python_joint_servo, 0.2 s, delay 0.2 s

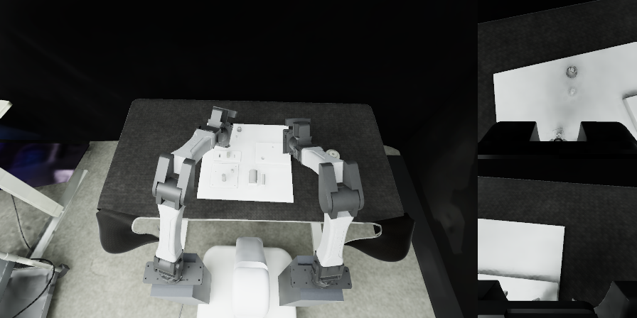R joints 8 117 74 1 3 2, 509 -185 34, 74 6 -67, 8 -100 0, 43. L joints -16 124 96 -23 0 0, 510 100 54, 60 -18 -78, -27 -96 1, 11. Camera -122 18 969, 52 2 -85, 3 -100 -1
right.servo_j([0.135, 2.046, 1.292, 0.024, 0.046, 0.040])
right.gripper.move(0.043)
left.servo_j([-0.284, 2.169, 1.670, -0.394, 0.000, -0.008])
left.gripper.move(0.011)

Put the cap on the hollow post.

right.servo_j([0.001, 1.889, 1.160, 0.070, 0.038, 0.044])
right.gripper.move(0.048)
left.servo_j([-0.289, 2.176, 1.682, -0.394, -0.002, -0.003])
left.gripper.move(0.000)
